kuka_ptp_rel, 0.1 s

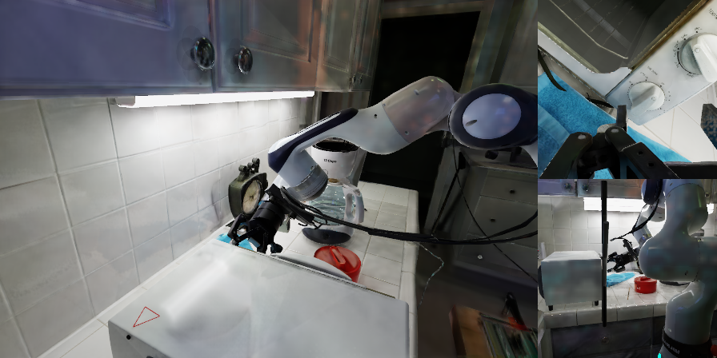R joints -20 36 10 -95 62 101 9, 657 107 101, 2 93 -36, 75 23 63, 60. Camera 394 537 492, 39 -85 -34, -90 -43 3

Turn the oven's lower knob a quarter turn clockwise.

PTP_REL {A1 0.26, A2 0.25, A3 -0.25, A4 -0.24, A5 0.39, A6 0.27, A7 3.32}
